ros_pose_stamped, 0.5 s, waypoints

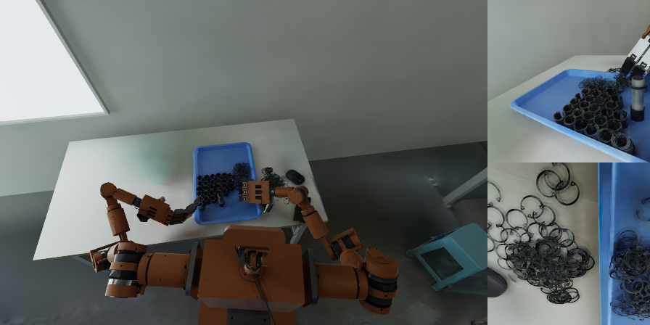R 489 -60 68, 29 -57 -77, -86 -50 5, 108, tips -130 -34 145, -217 -157 116, -195 -189 113, -166 -214 101. L 407 430 181, 94 1 -35, 14 -93 35, 121, tips -131 38 143, -216 177 107, -192 209 104, -161 232 94. Camera -166 12 1399, 56 4 -83, 6 -100 0
right_pose: {position: {x: 0.4885, y: -0.0599, z: 0.0680}, orientation: {x: 0.818, y: -0.463, z: 0.284, w: 0.189}}
right_gripper: {position: 0.1084}
right_thumb: {thumb_x: -0.1295, thumb_y: -0.0335, thumb_z: 0.1454}
right_index: {index_x: -0.2174, index_y: -0.1566, index_z: 0.1162}
right_middle: {middle_x: -0.1946, middle_y: -0.1886, middle_z: 0.1132}
right_ring: {ring_x: -0.1665, ring_y: -0.2137, ring_z: 0.1011}
left_pose: {position: {x: 0.4068, y: 0.4300, z: 0.1808}, orientation: {x: 0.807, y: 0.161, z: 0.559, w: 0.104}}
left_gripper: {position: 0.1210}
left_thumb: {thumb_x: -0.1314, thumb_y: 0.0376, thumb_z: 0.1432}
left_index: {index_x: -0.2158, index_y: 0.1773, index_z: 0.1069}
left_middle: {middle_x: -0.1915, middle_y: 0.2088, middle_z: 0.1045}
left_ring: {ring_x: -0.1608, ring_y: 0.2323, ring_z: 0.0942}

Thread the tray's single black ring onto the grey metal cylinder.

right_pose: {position: {x: 0.4843, y: -0.0585, z: 0.0659}, orientation: {x: 0.818, y: -0.462, z: 0.283, w: 0.191}}
right_gripper: {position: 0.1076}
right_thumb: {thumb_x: -0.1294, thumb_y: -0.0329, thumb_z: 0.1458}
right_index: {index_x: -0.2167, index_y: -0.1559, index_z: 0.1155}
right_middle: {middle_x: -0.1944, middle_y: -0.1884, middle_z: 0.1134}
right_ring: {ring_x: -0.1662, ring_y: -0.2135, ring_z: 0.1014}
left_pose: {position: {x: 0.4053, y: 0.4289, z: 0.1788}, orientation: {x: 0.807, y: 0.161, z: 0.558, w: 0.104}}
left_index: {index_x: -0.2157, index_y: 0.1772, index_z: 0.1070}
left_middle: {middle_x: -0.1914, middle_y: 0.2087, middle_z: 0.1046}
left_ring: {ring_x: -0.1605, ring_y: 0.2321, ring_z: 0.0944}
